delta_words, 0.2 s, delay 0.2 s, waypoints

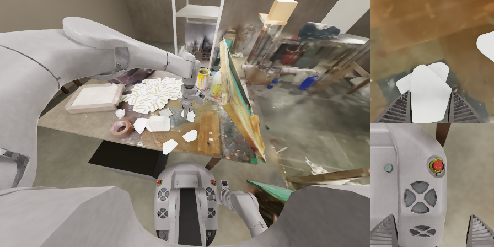R 253 940 -8, 0 100 4, 100 0 0, 119. L 24 575 479, -1 100 2, -41 2 -91, 65. Base. Head 0 55. Camera 609, 1 82 57, 100 -1 0

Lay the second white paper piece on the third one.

R right 1 tipaway 0 L right 13 down 4 away 1 tipnear 1 ccw 6 tipright 1 close 5 B500500500 E500500
